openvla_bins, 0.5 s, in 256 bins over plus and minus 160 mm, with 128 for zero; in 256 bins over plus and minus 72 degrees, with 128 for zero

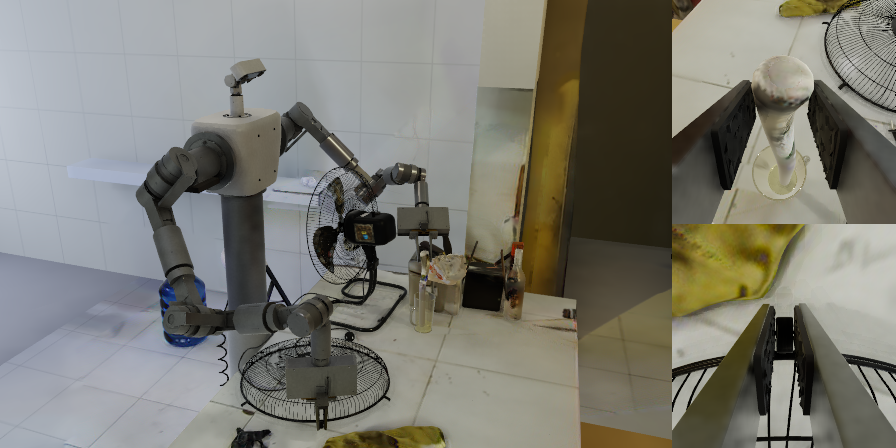R -35 482 1448, 0 94 34, -99 3 -10, 9. L 276 103 1864, -4 85 -53, -100 0 7, 29. Camera 998, 0 -94 -34

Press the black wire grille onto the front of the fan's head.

128 128 128 128 128 128 0 129 127 127 128 128 128 136
